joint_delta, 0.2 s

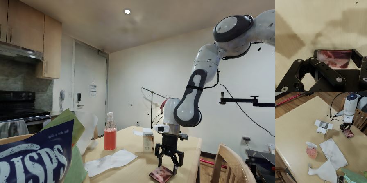R joints -33 47 21 -125 -16 168 -82, 524 -32 11, 3 21 -98, -98 19 1, 75. Camera 349 506 364, 54 -84 4, -84 -54 1

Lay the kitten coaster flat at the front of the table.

R500500500500500500500466
